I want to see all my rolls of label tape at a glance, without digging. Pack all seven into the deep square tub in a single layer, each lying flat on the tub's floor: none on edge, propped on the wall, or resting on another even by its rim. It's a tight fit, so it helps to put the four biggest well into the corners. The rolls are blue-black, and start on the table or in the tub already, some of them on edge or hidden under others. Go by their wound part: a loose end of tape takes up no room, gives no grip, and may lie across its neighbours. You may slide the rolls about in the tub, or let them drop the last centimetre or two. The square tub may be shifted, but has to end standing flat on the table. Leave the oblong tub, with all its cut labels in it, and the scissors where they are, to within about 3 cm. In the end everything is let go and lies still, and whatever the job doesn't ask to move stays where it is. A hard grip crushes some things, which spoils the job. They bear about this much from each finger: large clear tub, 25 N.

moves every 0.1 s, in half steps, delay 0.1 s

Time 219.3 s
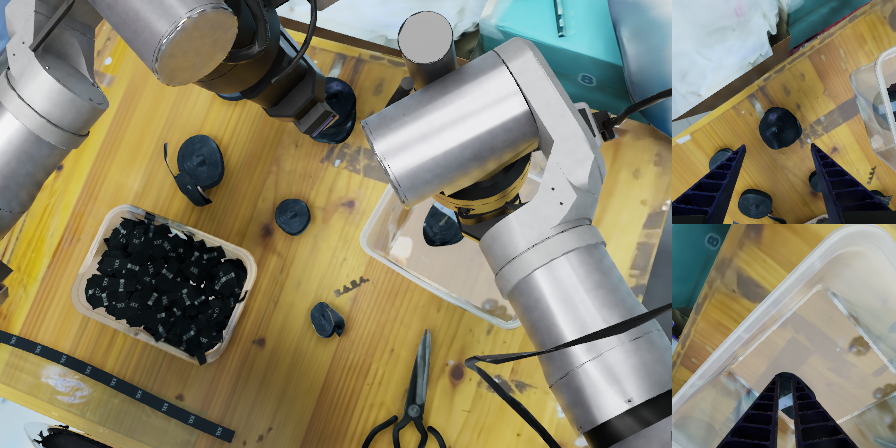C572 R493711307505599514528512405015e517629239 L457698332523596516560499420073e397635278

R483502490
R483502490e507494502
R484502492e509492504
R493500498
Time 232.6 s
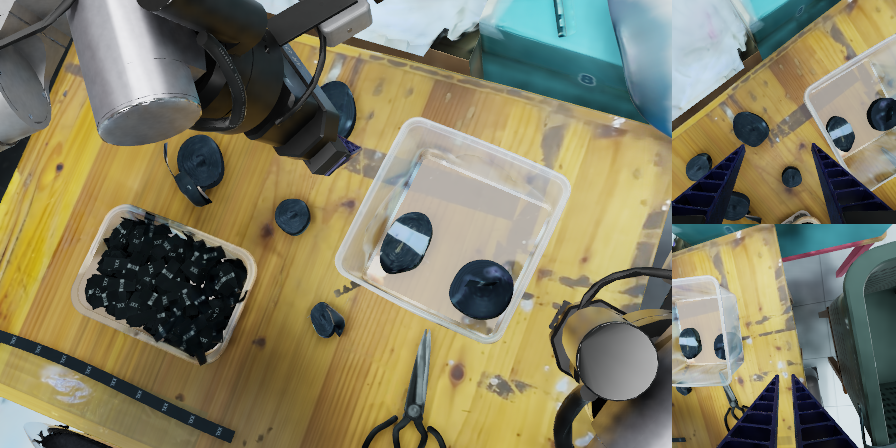C572 R520684266502596528585513448015e563604202 L463692322533593517554496416074e383623287

L483518516502496500500
L488522517504496499500
L486526518502496501500
L489522513502496501500
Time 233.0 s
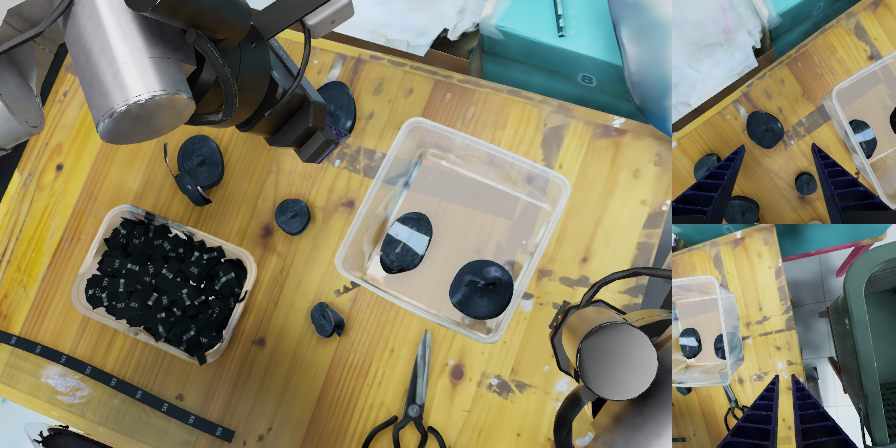C572 R520684266502596528585513448015e563604202 L460696327533592520557498418074e381625285

L490518511
L491514506
L493512506500498500500
L493512506
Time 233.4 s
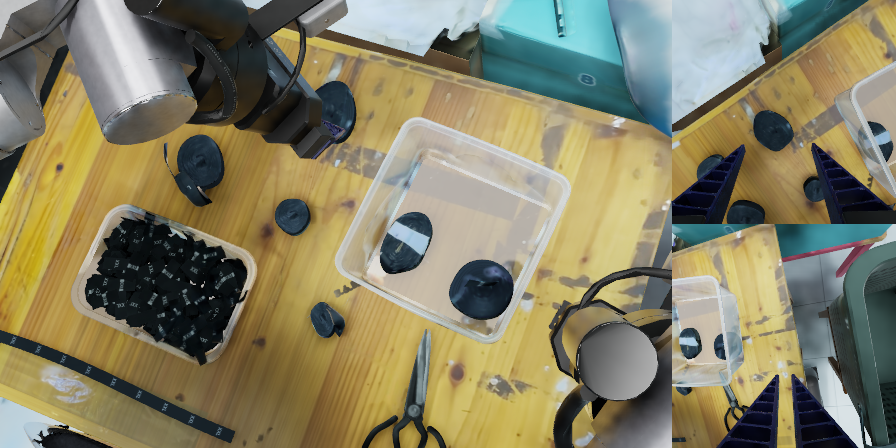C572 R520684266502596528585513448015e563604202 L458699329532592522558499419074e381626285

L494512508502498500500
L494510508
L495508503
L496504501
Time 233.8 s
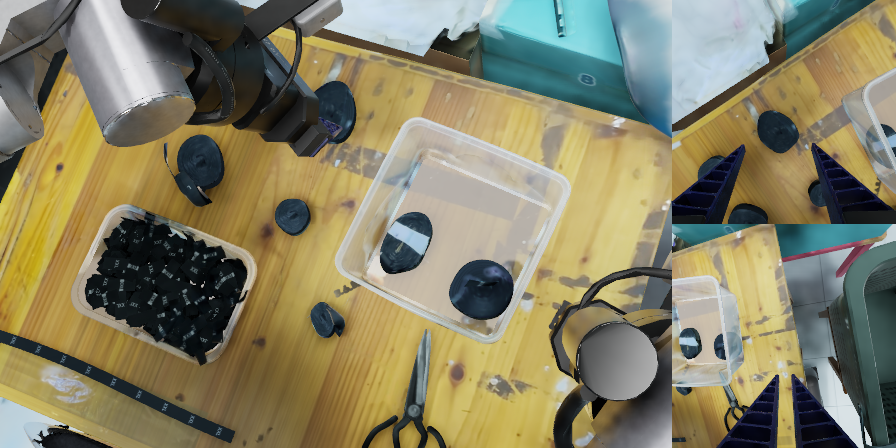C572 R520684266502596528585513448015e563604202 L457701330532592523559500419074e380626284

hold
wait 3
L502520501
L505534503
L504536501
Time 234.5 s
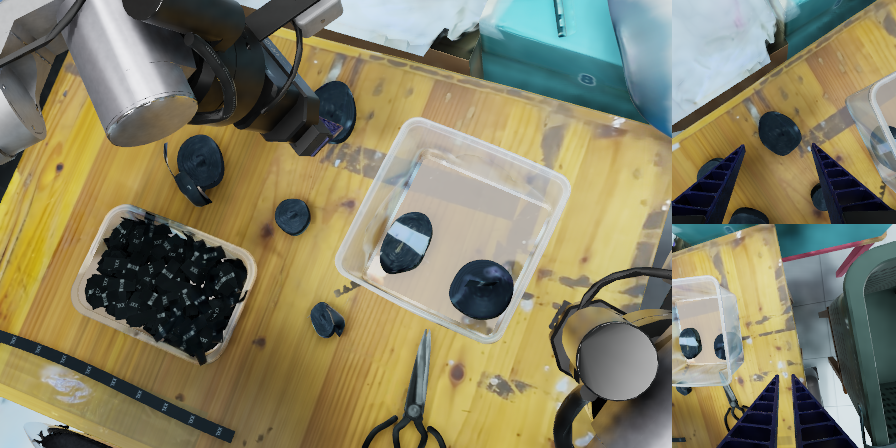C572 R520684266502596528585513448015e563604202 L457703331532592523559500419074e381627284

L502526501
L502520501
L502518501
L502516501
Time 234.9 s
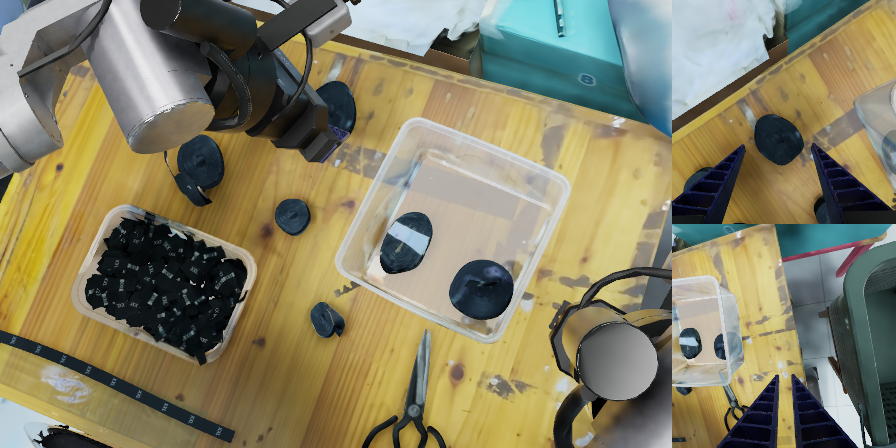C572 R520684266502596528585513448015e563604202 L458708331532592523559499419074e383628283

L502514501
L504514501
L504512501
L502506501
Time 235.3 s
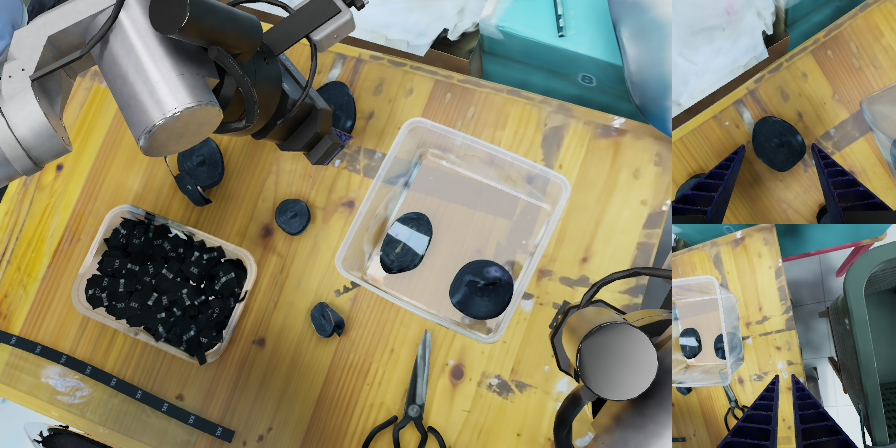C572 R520684266502596528585513448015e563604202 L458711331532592523559499419074e384629283

L502504501
L502506501
L502504500500500500476
L502500500500498502476
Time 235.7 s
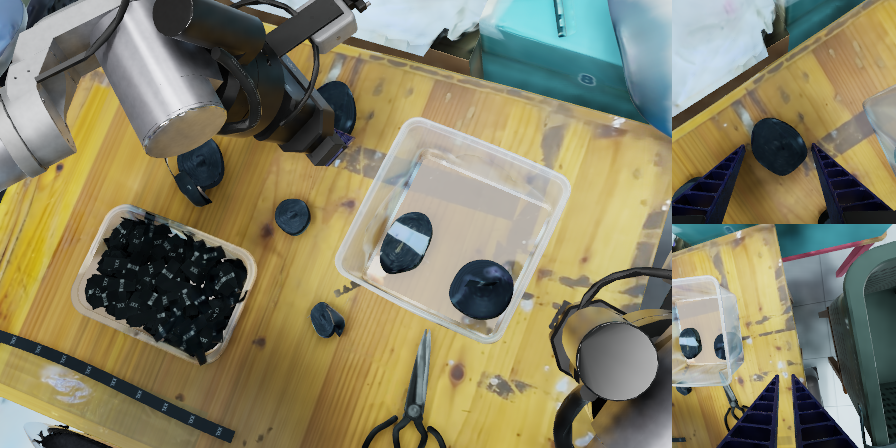C572 R520684266502596528585513448015e563604202 L458712332532592523559499419070e385629282

L502500500500500502486
L503500497500502500494
L501500498500500500494
L500500500500500500494
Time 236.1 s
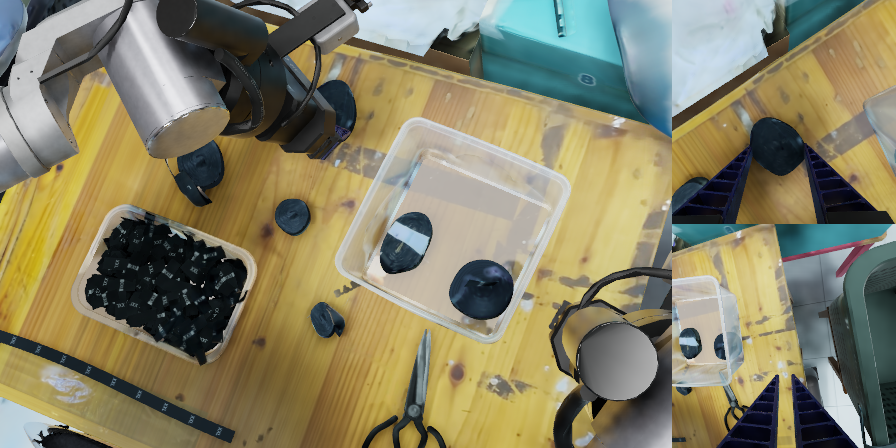C572 R520684266502596528585513448015e563604202 L458713332532592523559500420056e385629283

L500500500500500500505
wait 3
L507454494502508500500
L514410488504516501500
L531394484506526500500
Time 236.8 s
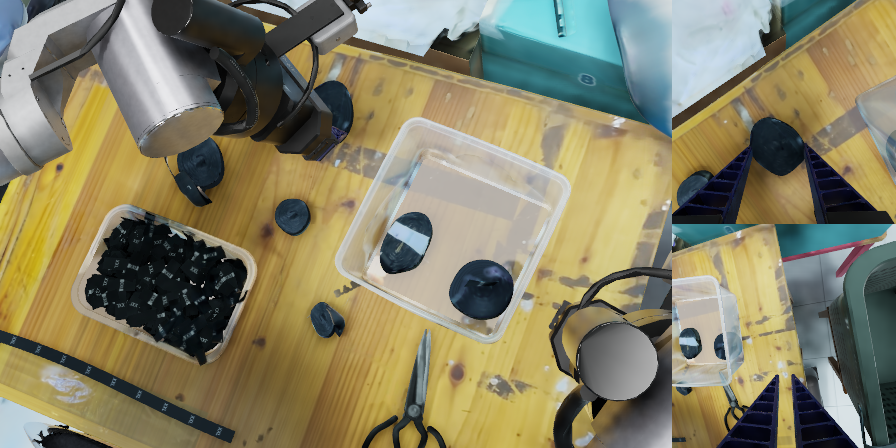C572 R520684266502596528585513448015e563604202 L458707330531592522556501417056e384628284

L535406477506532500500
L541432467506530500500
L548456461506526500500
L540474463504520501500
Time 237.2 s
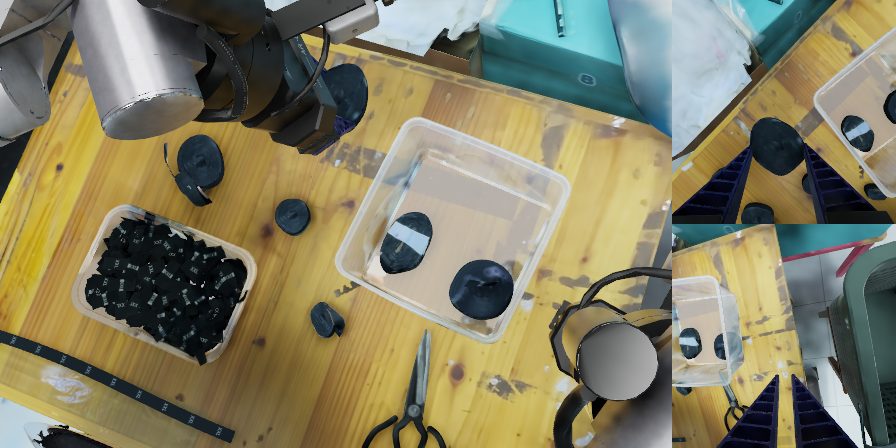C572 R520684266502596528585513448015e563604202 L466691325535592520539505408056e384623288

L542486463504516499500
L549496455502516501500e533516494
L555498447502518501500e541518492
L539498466502512500500
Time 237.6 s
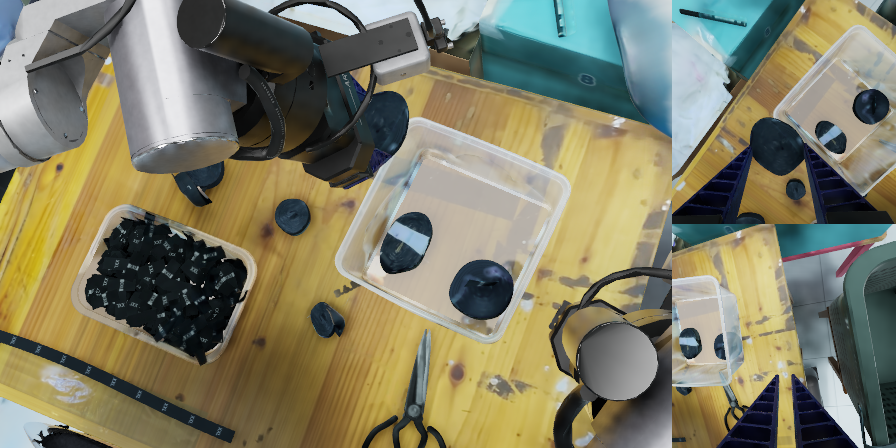C572 R520684266502596528585513448015e563604202 L475688316537591517527507404056e389624288

L537500466502512501500
L547504457504516501500
L552506452502518501500
L532504470502512501500
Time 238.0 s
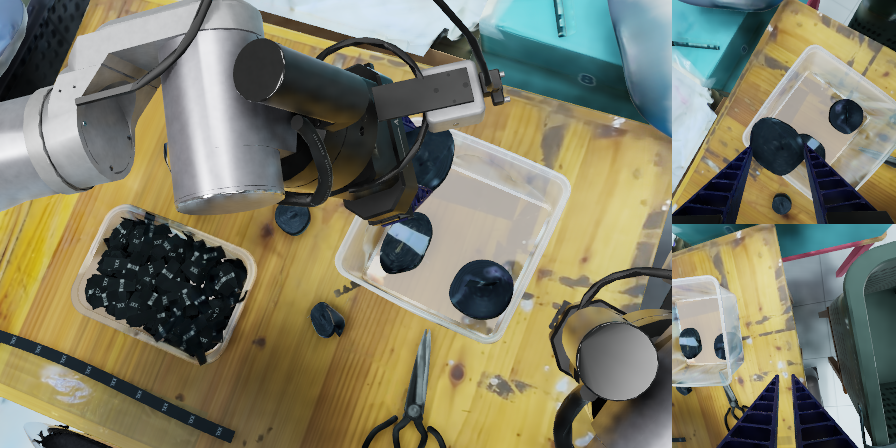C572 R520684266502596528585513448015e563604202 L484689308538591515517509402056e396626287

L527502477502508501500
L527504477502508501500
L527502477502508500500
L518502483502508500500
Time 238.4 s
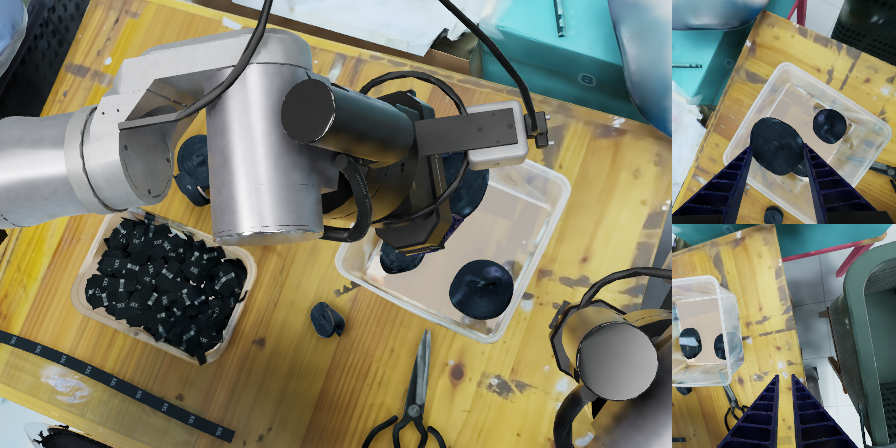C572 R520684266502596528585513448015e563604202 L490689302538591514510511401056e402626286

L517502485500506500500
L514502488500504500500
L512502491
L510502491502504501500
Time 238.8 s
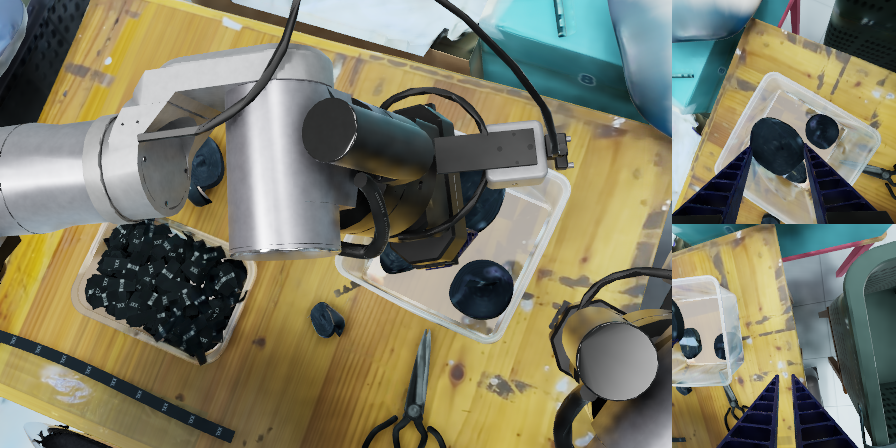C572 R520684266502596528585513448015e563604202 L493690299539591513506511401056e404626286

L510500491
L510500491500504500500
L507502494
L503502497
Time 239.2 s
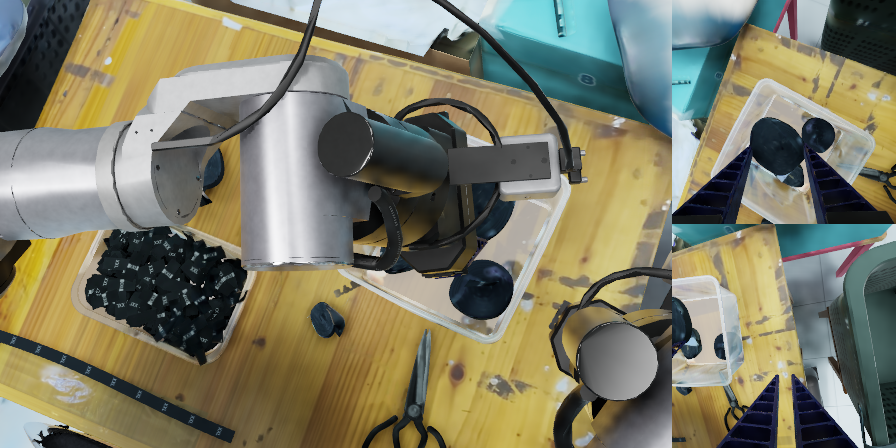C572 R520684266502596528585513448015e563604202 L495690298539591513504512401056e406627285

hold
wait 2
L515526502
L526554504
L517552504
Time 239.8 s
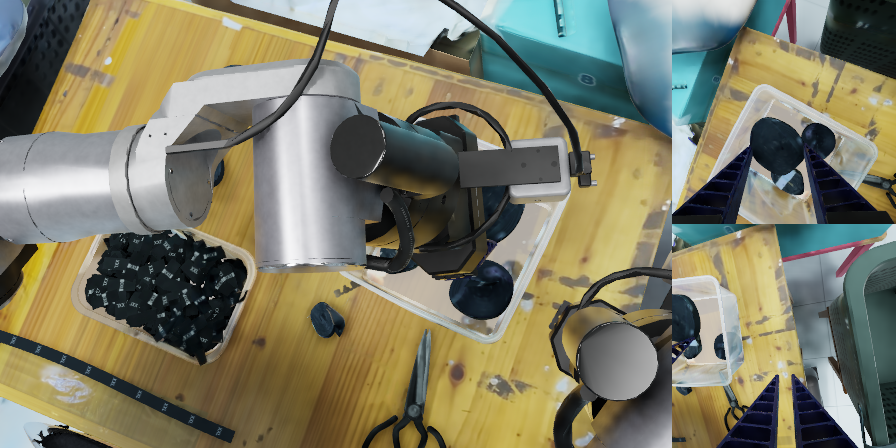C572 R520684266502596528585513448015e563604202 L498693298540591512503512401056e408627284

L511544503
L513540503
L509538502
L507532504
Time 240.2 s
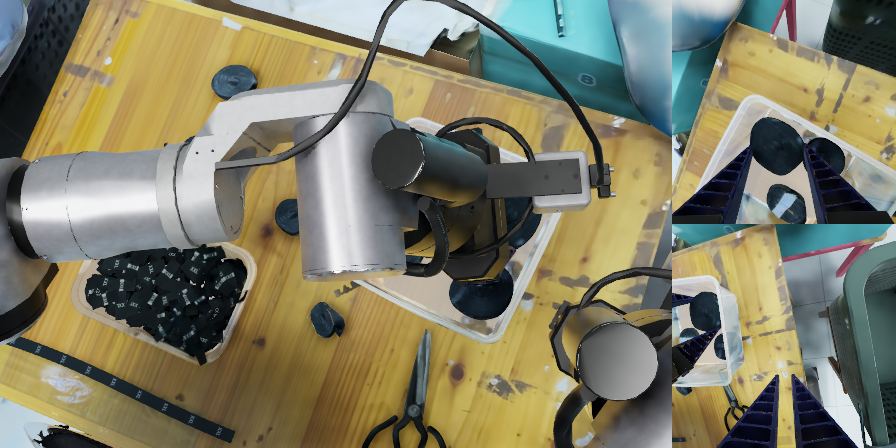C572 R520684266502596528585513448015e563604202 L502702298539591512503512401056e412629281

L503526503
L500522502e505492505
L500518500e504490507
L497514503
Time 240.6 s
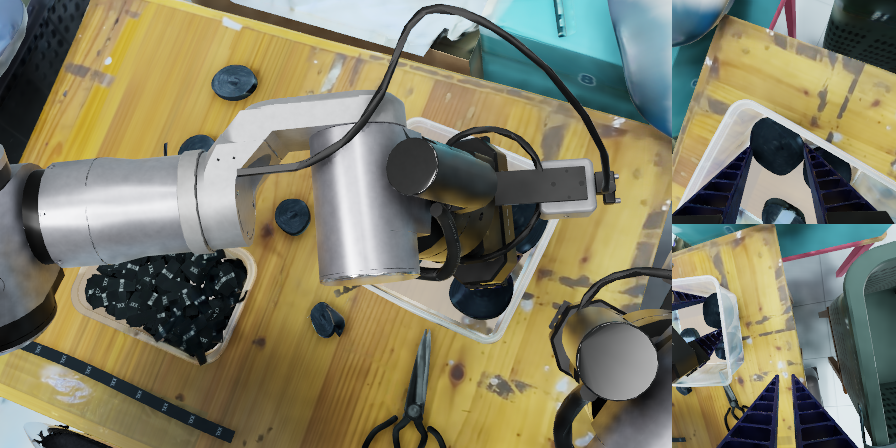C572 R520684266502596528585513448015e563604202 L503707298539591512504512401056e414629281

L497512503
L498514500
L500510500
L500508500
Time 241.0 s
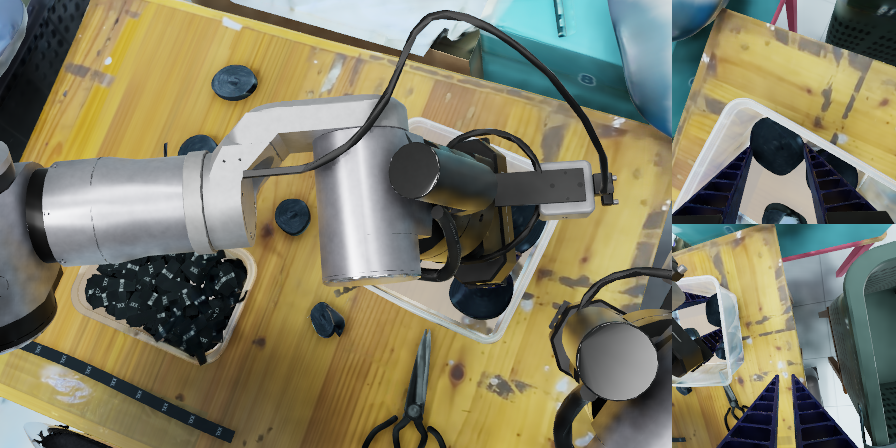C572 R520684266502596528585513448015e563604202 L503710299539591512504512401056e415629281

L500506500
L500504498500500500514e502490508
L498502499500500500506e500490510
L497500505
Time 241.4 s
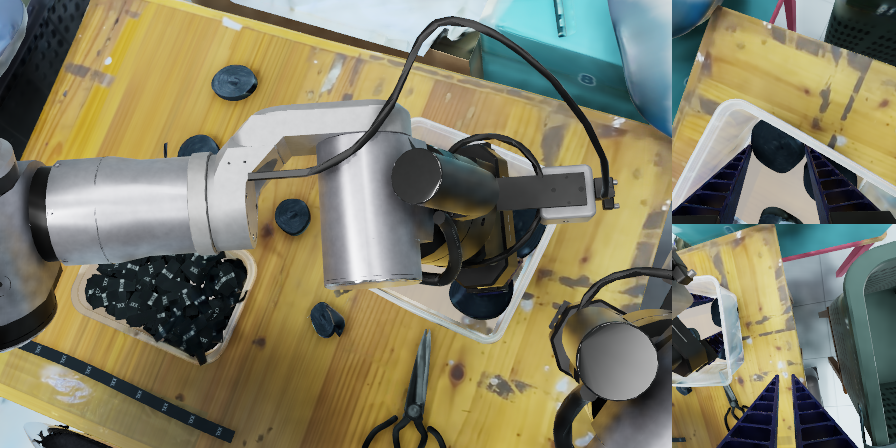C572 R520684266502596528585513448015e563604202 L503711298539591512504512401062e415628281

hold
hold
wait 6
L486470503500492500500
L473440507500482500500
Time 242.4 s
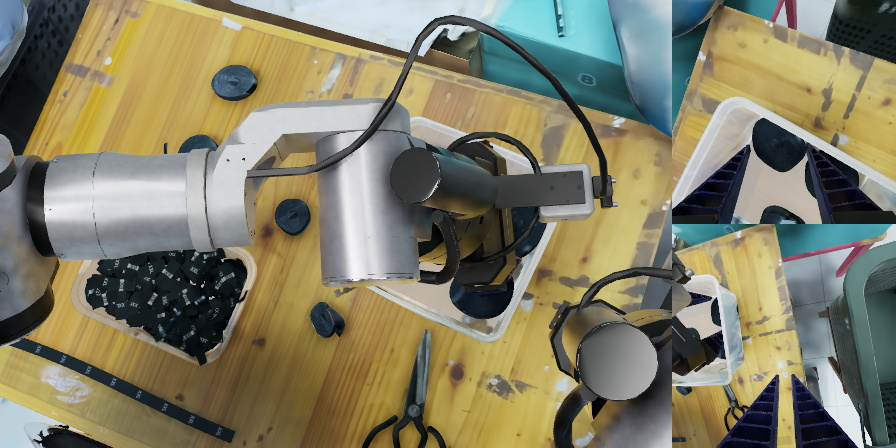C572 R520684266502596528585513448015e563604202 L502710299539591513505512401063e414628282

L463438507499474496500
L454452505499466496500
L442458508498464499500
L444452508497466497500
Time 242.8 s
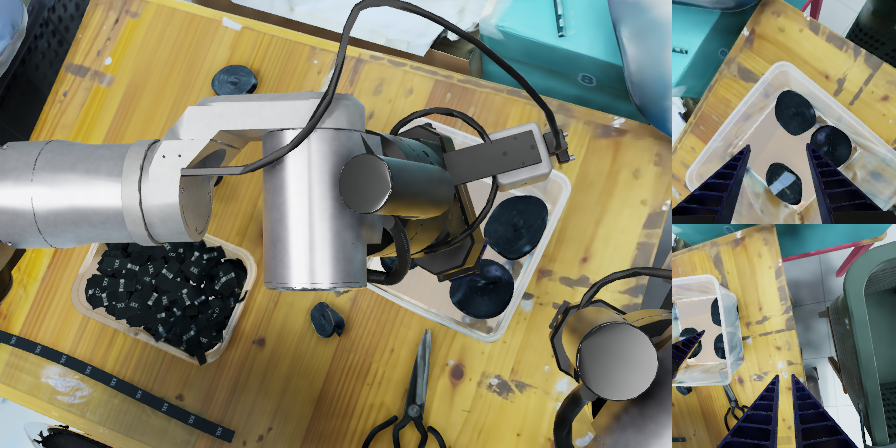C572 R520684266502596528585513448015e563604202 L492699301536591520527511404063e405627285

L437454513499464496500
L435456512499464496500
L437462512499464496500
L442468514499464496500
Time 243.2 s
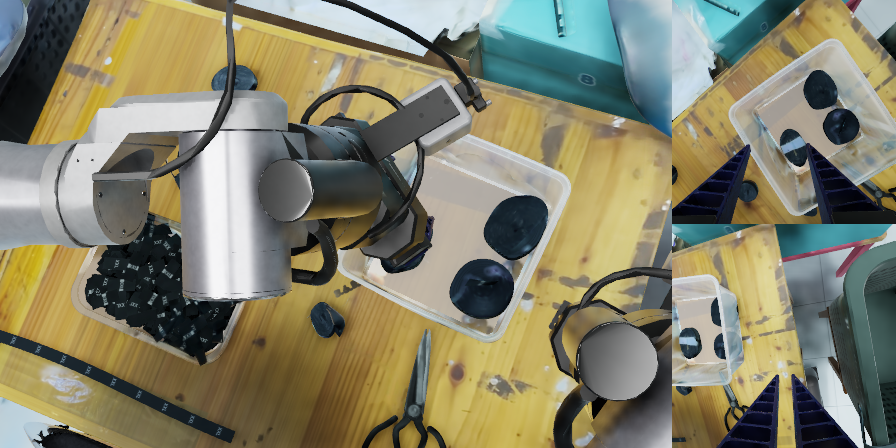C572 R520684266502596528585513448015e563604202 L479691304531591528553509416063e395628285

L446480513497462497500
L448486515497462497500
L448496515498464499500
L445500518500462498500
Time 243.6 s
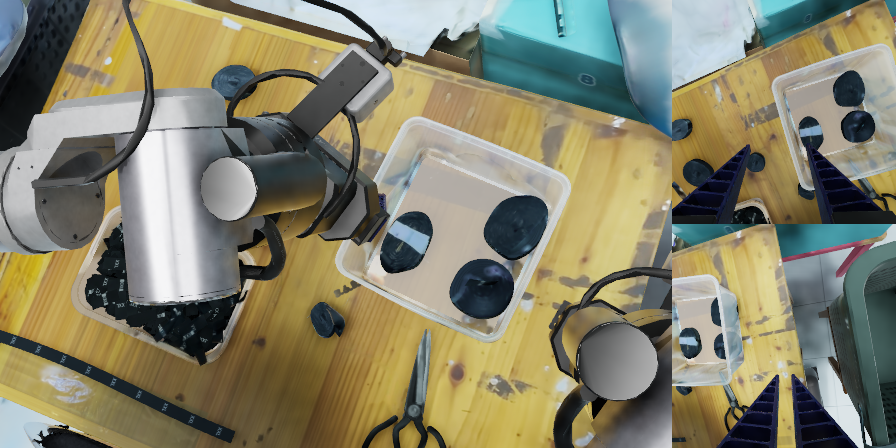C572 R520684266502596528585513448015e563604202 L467687307524591534575506434063e388629283

L438508517500462498500
L434514516497464497500
L459510510498480499500
L460512512500482500500
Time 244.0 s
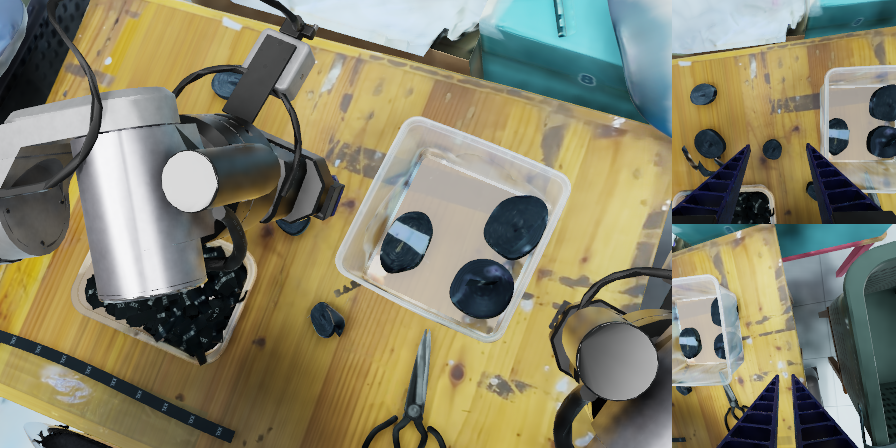C572 R520684266502596528585513448015e563604202 L455689311516591538589504455063e382631280

L446518515500474498500
L446518513500476498500e463494493
L450518513500474498500e468492494
L441524513498470499500
